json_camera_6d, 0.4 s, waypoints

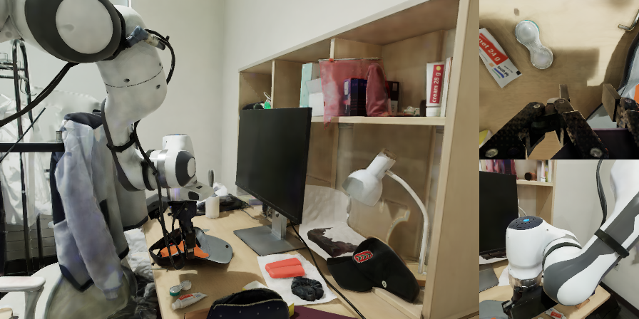R -149 273 846, 7 98 17, -36 -14 92, 40. Camera 472, 2 -99 -14
{"arm": {"position": [-0.149, 0.273, 0.846], "rotation": [-0.932, 0.129, -0.340, -0.356, -0.136, 0.924], "gripper": 0.040}}

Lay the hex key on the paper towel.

{"arm": {"position": [-0.303, 0.274, 0.886], "rotation": [-0.992, 0.052, -0.119, -0.125, -0.137, 0.983], "gripper": 0.040}}
